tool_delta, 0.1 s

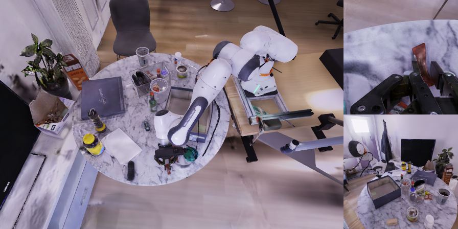R -19 1121 352, 7 85 -52, -99 0 -14, 23. Camera 1136, 0 85 53, 100 0 0

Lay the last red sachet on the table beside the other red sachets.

R506504500500499499478
